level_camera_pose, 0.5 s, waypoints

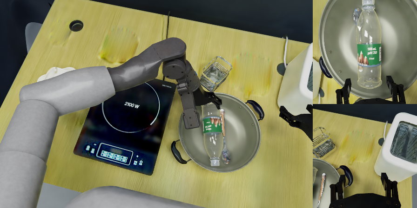R 411 675 241, -3 58 81, 100 -2 5, 72. L 167 766 276, 47 86 -21, -88 47 -3, 72. Camera 884, 0 93 36, 100 0 0
R603669310497558581600498505072 L542692319547586479412547497072

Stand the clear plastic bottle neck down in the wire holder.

L541693318546586476412547501072
